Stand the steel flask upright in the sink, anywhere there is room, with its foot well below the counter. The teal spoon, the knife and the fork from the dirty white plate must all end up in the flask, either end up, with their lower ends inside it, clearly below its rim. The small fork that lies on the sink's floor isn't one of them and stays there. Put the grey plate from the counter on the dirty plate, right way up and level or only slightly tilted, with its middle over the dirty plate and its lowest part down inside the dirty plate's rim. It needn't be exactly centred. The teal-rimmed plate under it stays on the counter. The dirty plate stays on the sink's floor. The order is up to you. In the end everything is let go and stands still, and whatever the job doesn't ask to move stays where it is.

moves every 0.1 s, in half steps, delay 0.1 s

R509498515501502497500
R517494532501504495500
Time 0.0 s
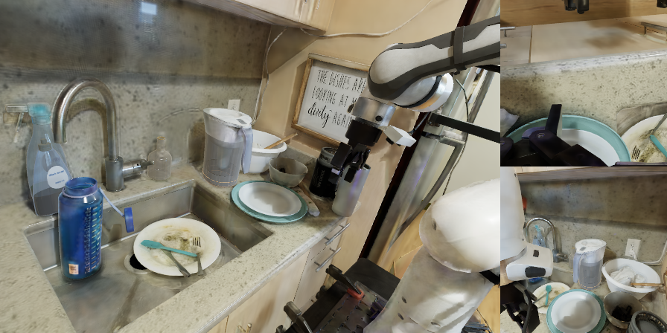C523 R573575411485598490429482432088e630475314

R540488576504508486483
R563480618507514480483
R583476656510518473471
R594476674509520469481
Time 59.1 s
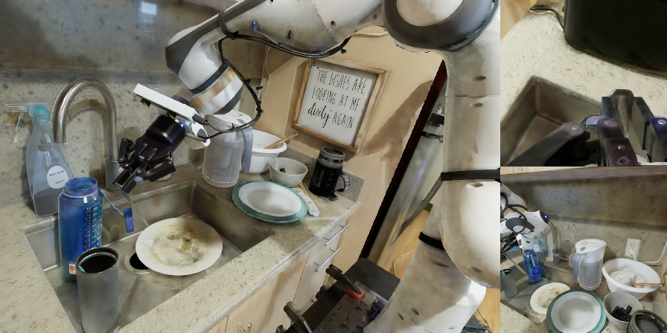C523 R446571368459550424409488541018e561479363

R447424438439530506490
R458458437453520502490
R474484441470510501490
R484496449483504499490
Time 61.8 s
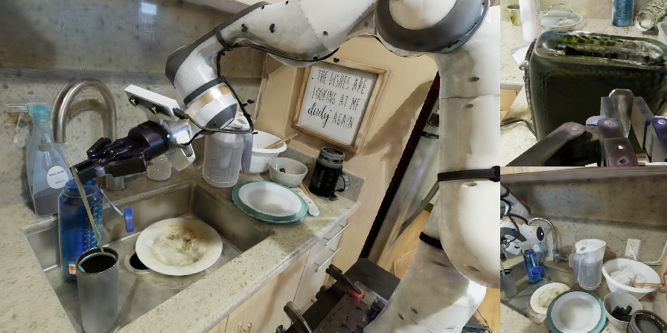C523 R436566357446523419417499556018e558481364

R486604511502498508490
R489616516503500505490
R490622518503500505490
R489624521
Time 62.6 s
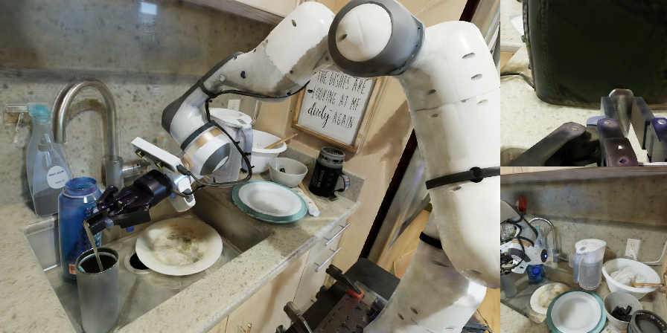C523 R440596358446523419416498555018e547494372

R490602518497502499490
R488580514
R487562513500500500490
R486538511
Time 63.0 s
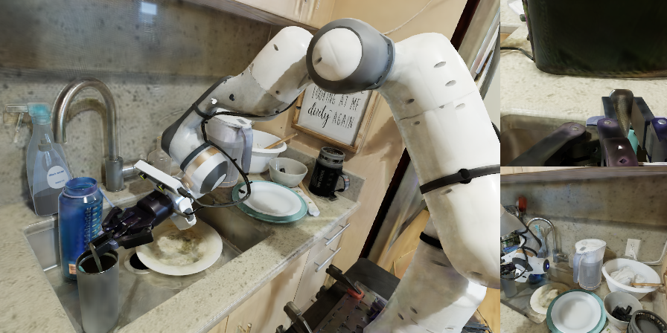C523 R440608359446522419417501556018e543500375

R486524511
R486516511
R487514510
R489514509
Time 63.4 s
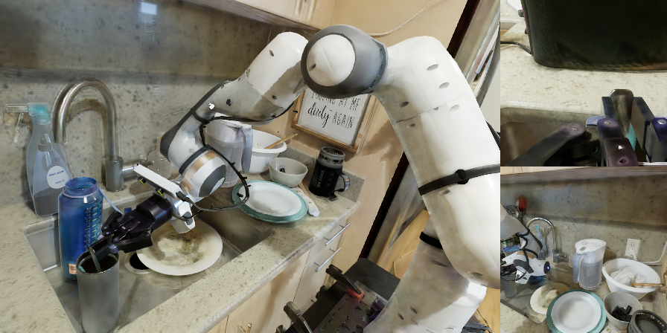C523 R440609359446522419417501556018e542502375

R491516508
R490516506
R493514504
R496510500
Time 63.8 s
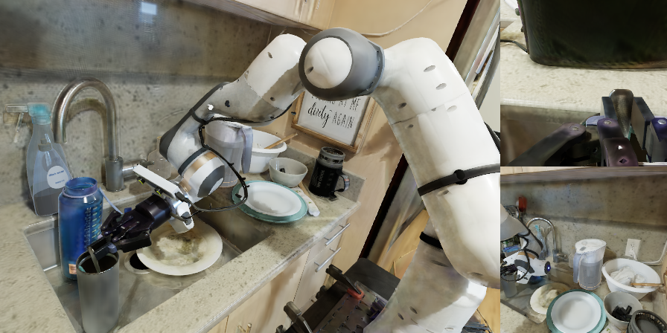C523 R439610361446522419417500556018e542503376

R499504498
hold
hold
R502496499
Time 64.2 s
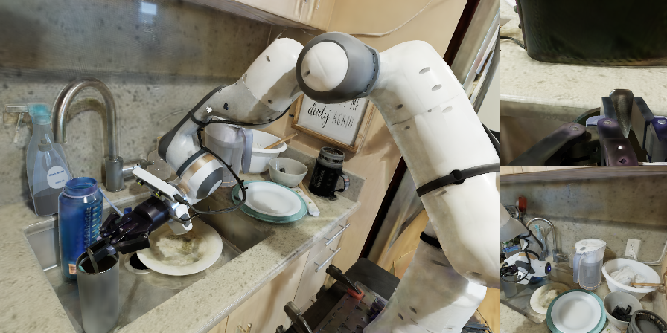C523 R438611360446522419417499555018e542504377

R502498499
R504498500
R504498500
R503498501
R503496501
R502496499
R503496498
R503496498
R503496498
R503498498
R503498498
R503500498
R503500498
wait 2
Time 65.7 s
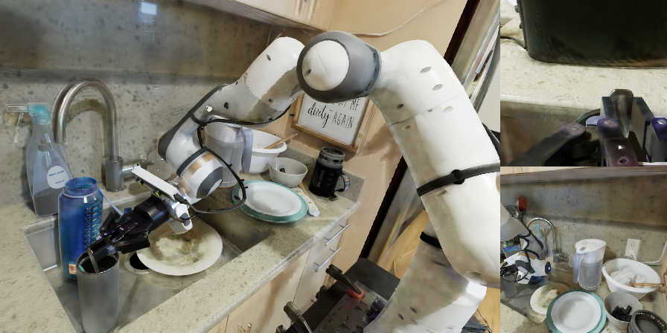C523 R439611360446522419417499555018e542504377

hold
hold
hold
R500500500499500498514
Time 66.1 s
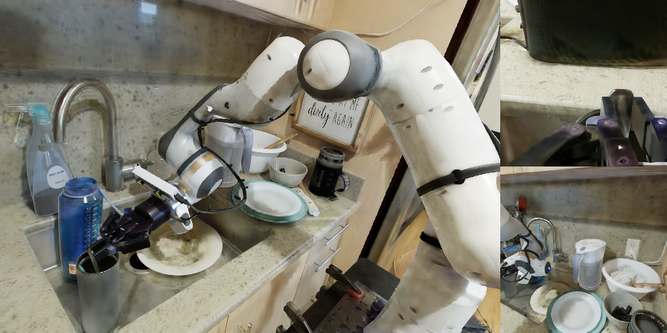C523 R439611360446522419417499555018e542504377

R500500500499500498514
R500500500499500498514
R500500500499500498506
hold
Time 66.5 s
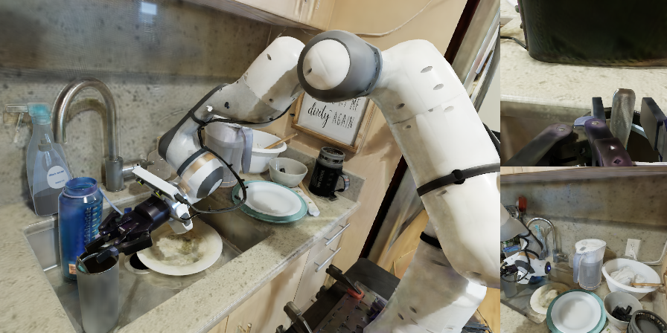C523 R439611360446523419417499555032e542504377

hold
hold
hold
hold
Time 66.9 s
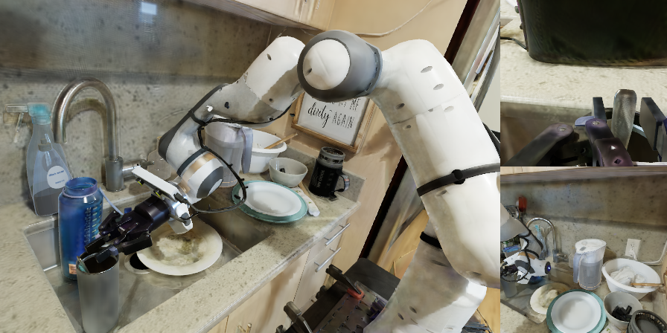C523 R439611360446523419417500555032e542503377

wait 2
R507494512
R514486524
R534474550503496501500
R554460572504492500500
R575460579518478494500
R587466576527464491500
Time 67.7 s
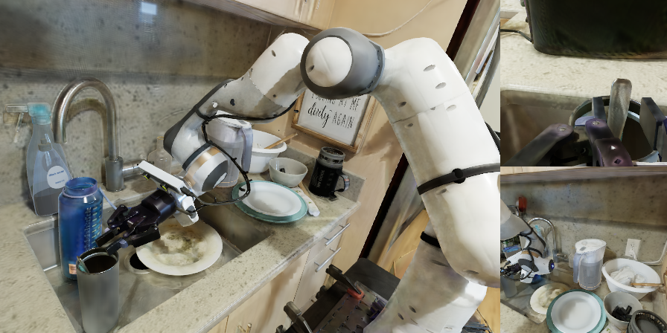C523 R445609368450527418414499552032e545501378

R593474566539452487492
R588478559544444483492
R584486555547440481490
R583492553547440481500
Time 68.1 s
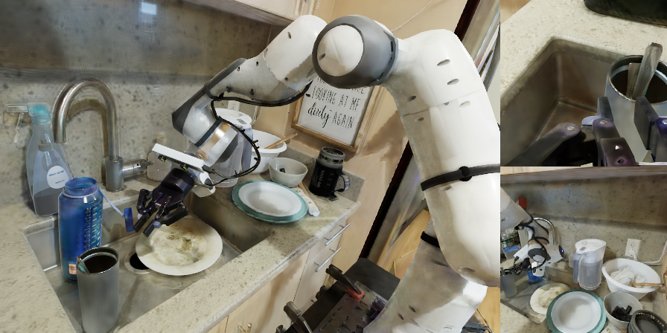C523 R460606379475550417404497528023e549496377

R583498553547438481495
R585500557547438481500
R588502559548438479500
R589502561546438480500
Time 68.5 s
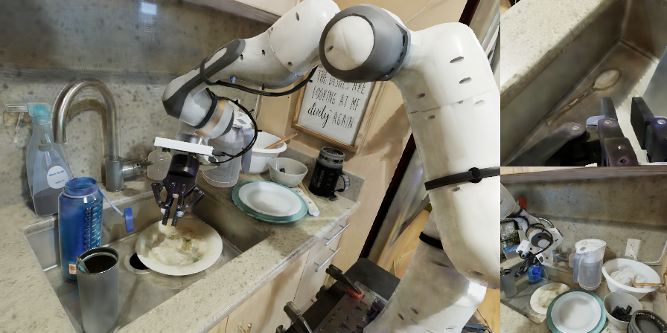C523 R474606389505572431400504498018e549492372

R591502560546436480500
R591504560545436482500
R592508562545434482500
R596512560546434484500
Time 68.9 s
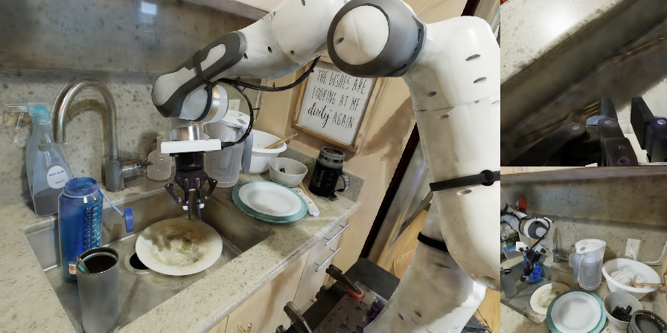C523 R487607399532585458406521471018e550489366

R596512557546434484500
R596510552546434484500
R594508549544434483500
R592506546544434483500
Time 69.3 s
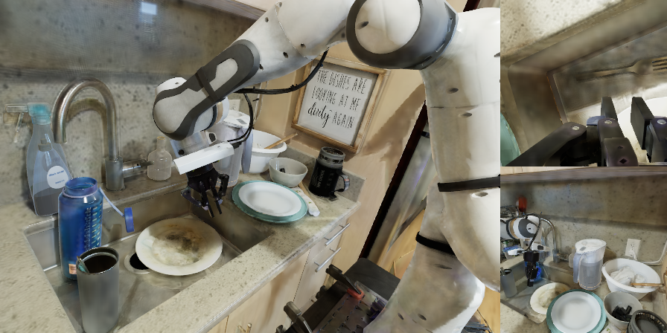C523 R500609410549587495422540451018e552484359

R588504543545436482500
R586504540545438482500
R581502535545438482500
R578502533545438482500
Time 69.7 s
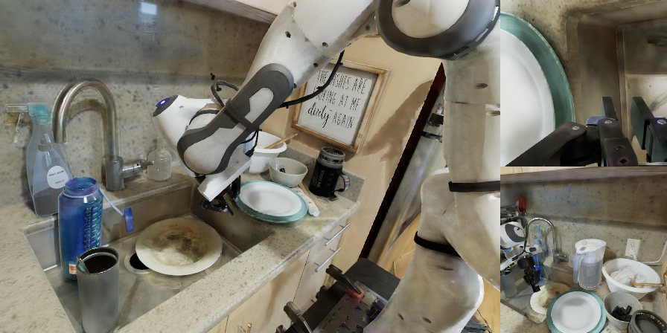C523 R510609417553580529442559443018e556480353

R573500533545440482500
R570500533545440482500
R563500532541446483500
R557498529539450484500
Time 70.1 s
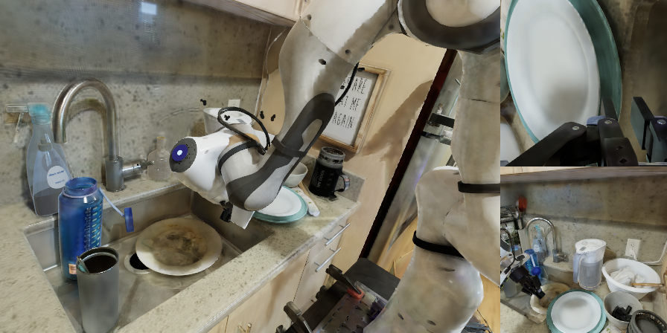C523 R520610424545562564467578447018e560477349

R542496524528464488500
R530492519520474491500
R515488514512486493500
R505486513507492496500
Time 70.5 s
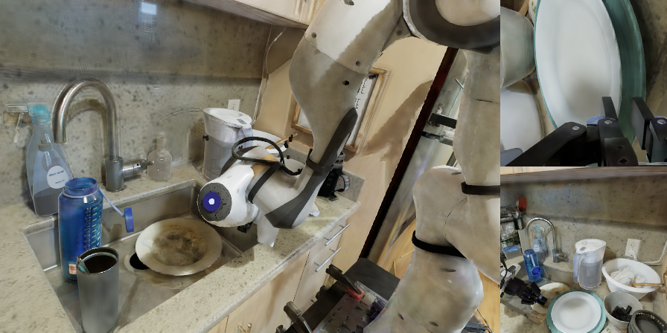C523 R527611426533549581481587455018e560476347

R500484512505496497500
R500484512
R502484511
R502484511
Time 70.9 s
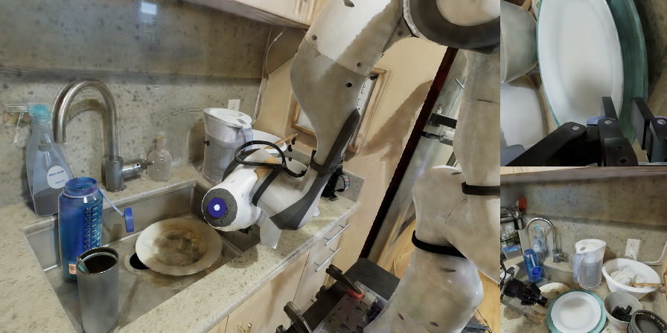C523 R527611427531548582481588455018e560476347

R503486510
R502488508
R502492503
R501494502
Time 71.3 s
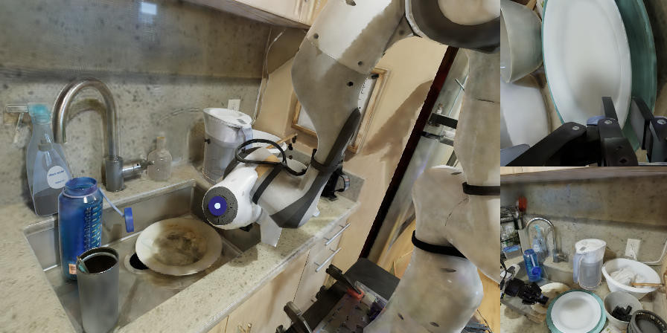C523 R527610428532547582482588456018e561476347

hold
hold
hold
hold
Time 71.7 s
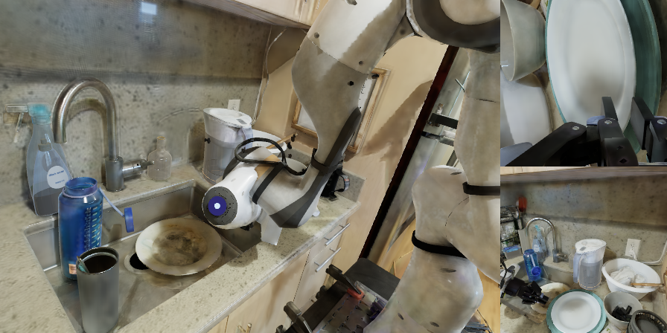C523 R527609428532547582483588456018e561476347

hold
R501504502
R503508505
R507516512
R510524517
R511532526
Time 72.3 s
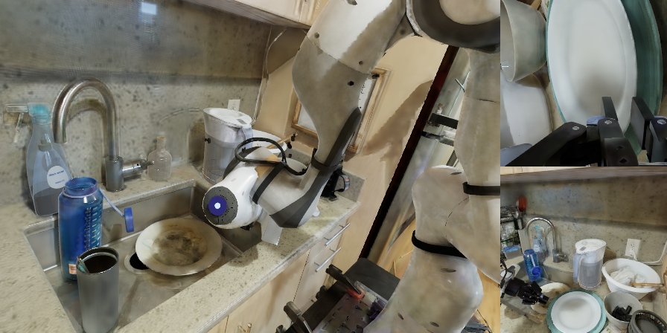C523 R528609428532546583484589457018e560476347

R511542531
R507546528
R504546526
R498538520
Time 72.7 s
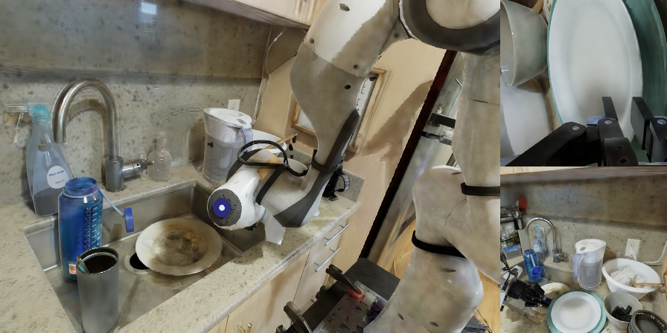C523 R531612431533546583486589457018e559477348

R490532515
R488526512
R487524513499502505500
R488524512499502505500
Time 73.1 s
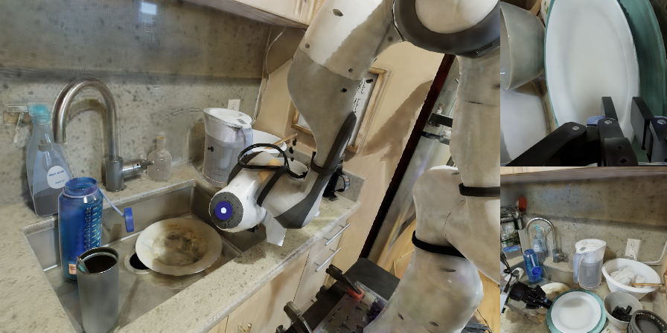C523 R531613432533546583486589457018e558478348

R488524512499502505500
R490522511
R492516507
R495510503
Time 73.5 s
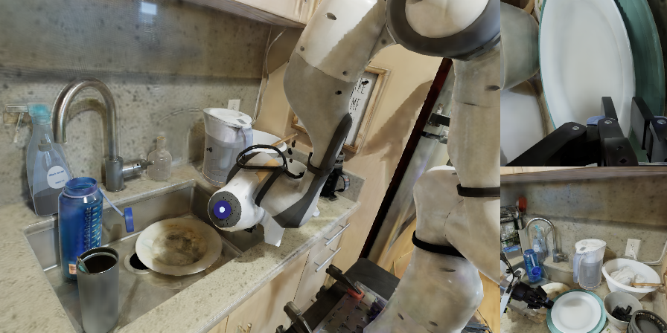C523 R530615433533547582483588456018e556479349

R497504499
R498500497
R499498494
R499498494
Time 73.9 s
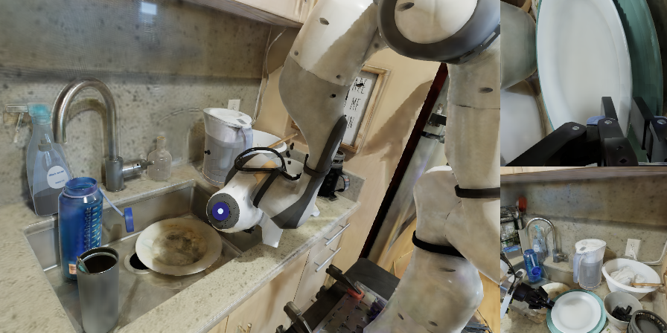C523 R530616434533547582483588456018e554480349

R499498494
R499498494
R501498495
R502498496
R504496500
R506496506
R509496511
R511496514
R511496514
R510496513
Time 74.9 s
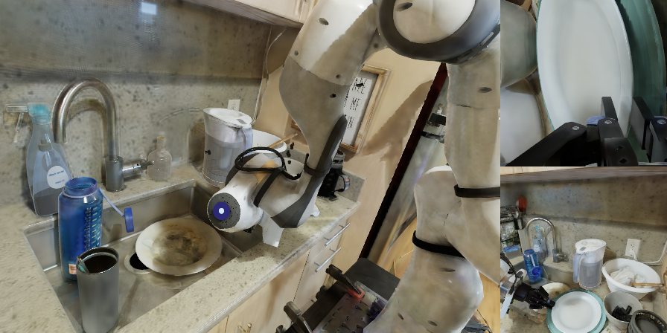C523 R530616435532547582484588456018e554480350

R508496509
R506496506500500500514
R506494506500500500514
R506496506500500500511
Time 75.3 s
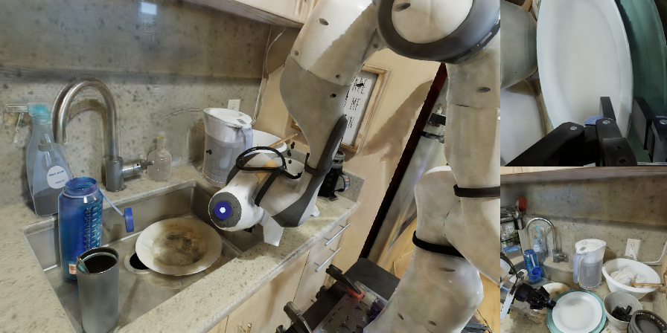C523 R530616436532546582484589457029e555480350

R505498501
R505502497
R505500497
R505500497
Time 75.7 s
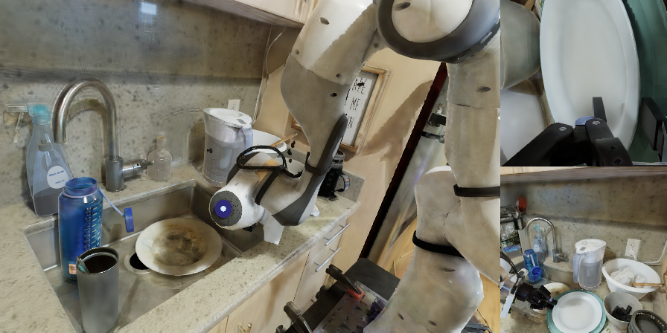C523 R531615436532546582483589457032e555480350

R505500497
R505500497
R505500497
R505500497
R503500498
R502500499
R502502503
R504504507
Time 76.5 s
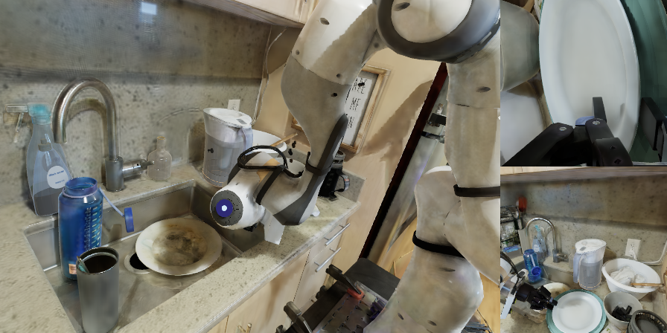C523 R531616437533547582483588456032e555480351

R505506513
R505508516
R505508516
R502506515
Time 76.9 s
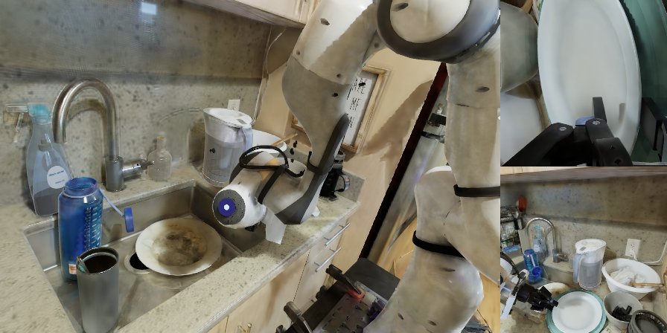C523 R532616437532548582484588455032e555480351

R501506513
R500506512
R500506512503500501469
R500506512503500501469
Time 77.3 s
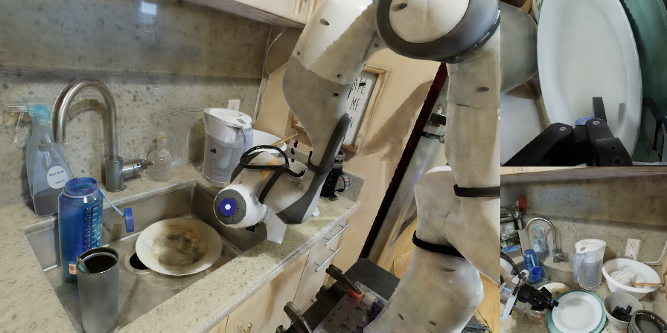C523 R532616437532548582484588455029e555480351

R498504513503502501471
R499502514503502501481
R495498512503502501491
R493496511
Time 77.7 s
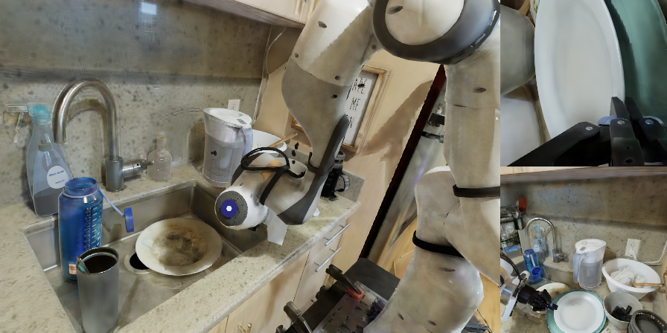C523 R533617438532548582483588455004e554480351

R492498507
R493498504
R496498500
R496500498
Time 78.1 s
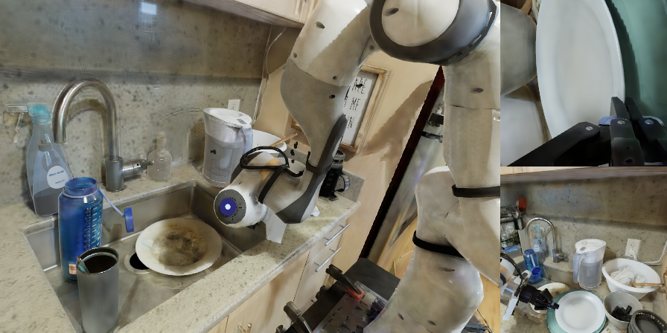C523 R533617439532547582483588456004e554481352

hold
hold
hold
hold
hold
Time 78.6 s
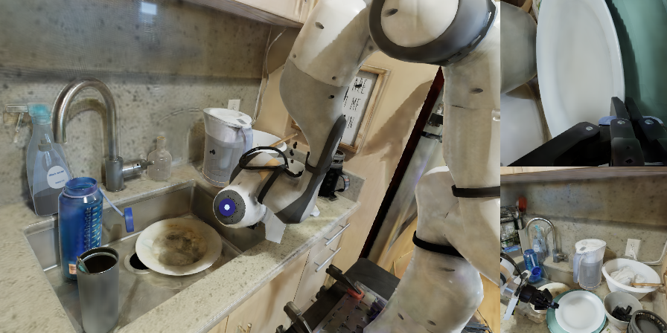C523 R532617439532547582483588456004e554481352

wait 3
R501492497
R500484496
R498464489
R497444483
R503418466505504501497
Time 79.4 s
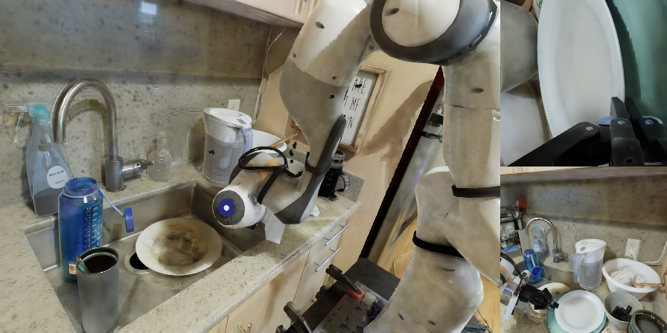C523 R531616439532546583482589457004e555480351

R513402448510508501497
R529386420517512501497
R540382399524516502497
R523396389523510503498
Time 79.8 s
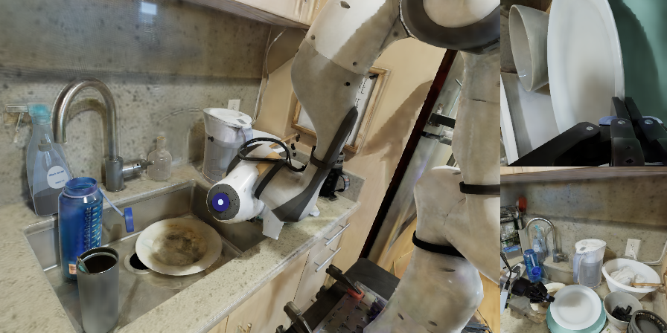C523 R531605434535541584479591464003e561476349

R501412388521502504497
R459440396514488501497
R429462403507478496497
R405478410503470494497
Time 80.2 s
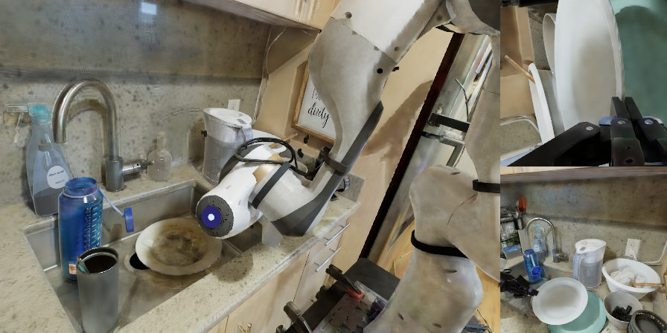C523 R525595416532534589478593472003e568472342

R392486415501466490497
R380488420502464487498
R374492424502462485498
R372504436500466484497
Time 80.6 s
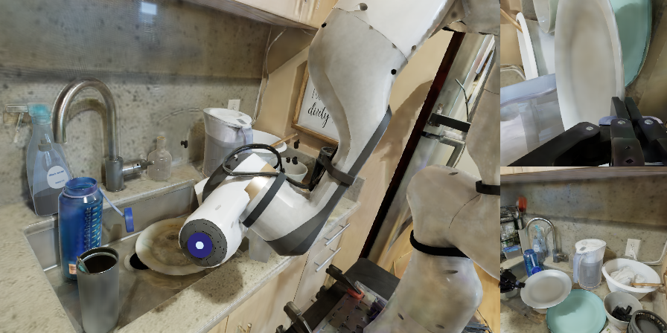C523 R509595402516535593484593468003e566473338

R374514449498468485498
R380534474492474486498
R388550494486480488498
R398572523478490490498
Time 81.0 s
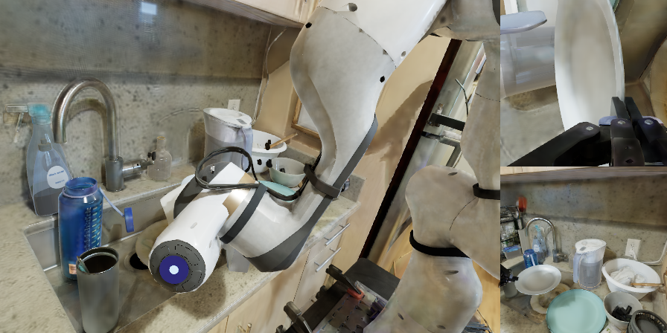C523 R492599394505538592491592462003e559477335

R407590548472500491498
R416604570467508492498
R425614582465512493498
R432616577468512493498
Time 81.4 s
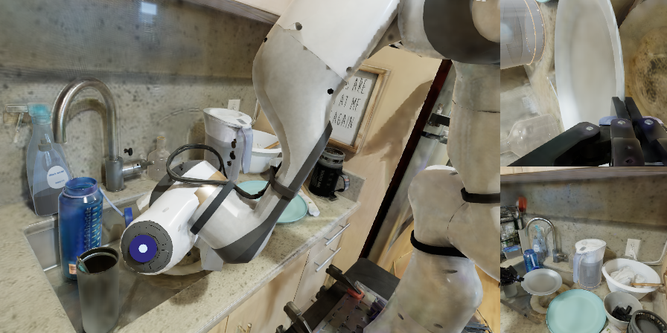C523 R482610399506550586492586450003e551482338

R437614570473508493498
R445608556480504493498
R450604546485500495498
R459592533492498495498
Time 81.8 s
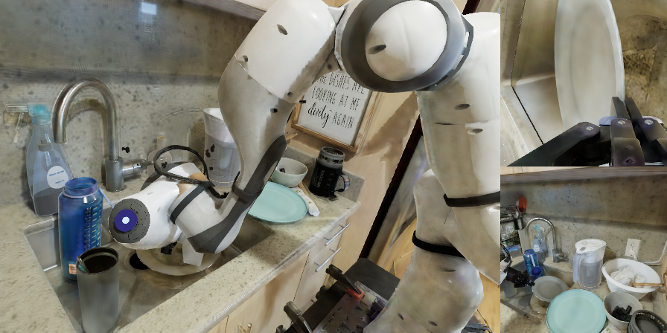C523 R474629410511563577489578438003e539494345

R468580524495496496498
R474566511494496497498
R480554502490496499498
R484548496484498500498
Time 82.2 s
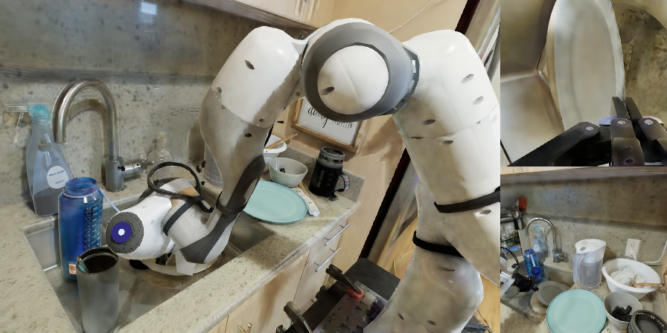C523 R471641412511565575490576436004e533502348

R487548489478498502497
R491554489473498502497
R495560487470496501497
R496564486472496500497
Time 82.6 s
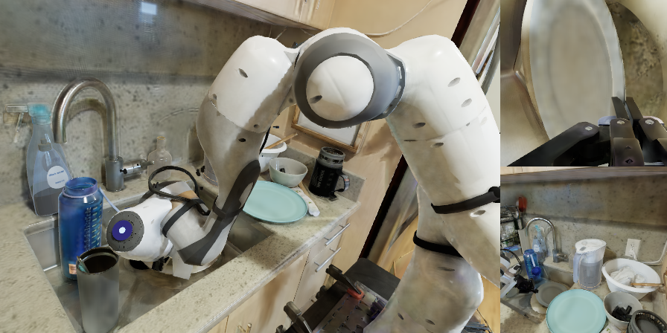C523 R470645410510571570488571430005e531504350

R497564488476496498496
R498556489480496498496
R498550492485496498495
R499536494487496498495
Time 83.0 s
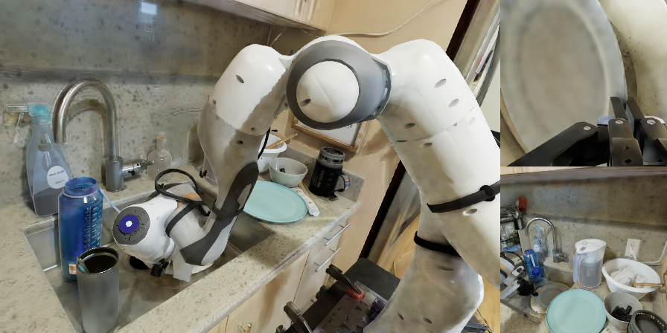C523 R469653409509578562487563424006e531507353

R499526494492496498495
R500520496492496498495
R500518496494496497495
R500516496494496497495
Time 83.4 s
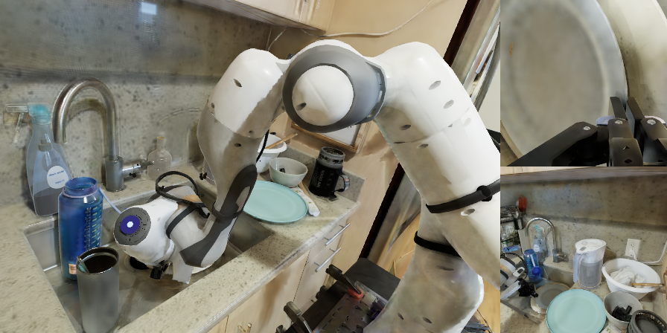C523 R469654408509578562487562423006e530508354

R500516496494496497495
R501514497495496499495
R501512497
R500506500
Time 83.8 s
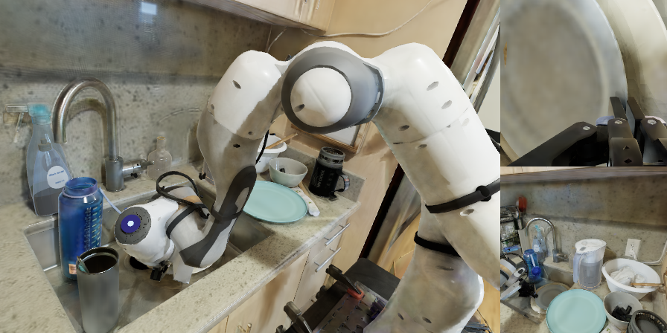C523 R469656408509580560488560421007e530508355

hold
hold
hold
R499496503
